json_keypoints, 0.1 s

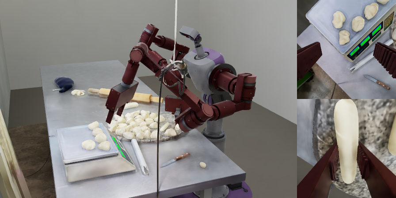R 217 103 39, 0 1 -100, 71 -70 -1, 23. L 664 390 267, 26 -26 -93, -71 -71 0, 80. Camera 978 1677 827, -32 -88 -34, -94 34 0
{"right": {"points": [217.4, 101.7, 158.9, 201.6, 118.0, 39.2, 232.3, 87.8, 38.7]}, "left": {"points": [632.0, 421.3, 378.1, 628.5, 354.6, 266.7, 698.8, 425.1, 266.8]}}

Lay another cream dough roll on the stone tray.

{"right": {"points": [217.3, 101.6, 157.1, 197.6, 122.0, 37.4, 236.3, 84.1, 36.8]}, "left": {"points": [634.4, 420.6, 379.0, 631.1, 353.4, 267.8, 701.1, 424.6, 267.6]}}
